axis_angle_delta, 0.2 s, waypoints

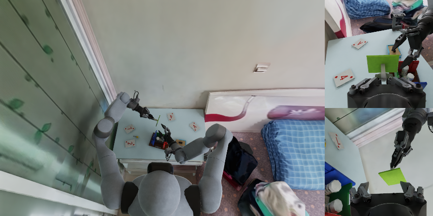R 543 34 166, 83 54 -12, 32 -28 91, 75. L 606 92 196, -19 -72 -67, -97 26 -1, 10. Camera -103 -24 1396, 56 3 -83, 3 -100 -2

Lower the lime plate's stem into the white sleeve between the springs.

right position: 0.5 -0.3 0.1; rotation: -0.21 -0.97 0.06 9.4; gripper: 7.6
left position: 0.0 0.0 0.0; rotation: -0.69 -0.72 0.03 0.1; gripper: 0.0
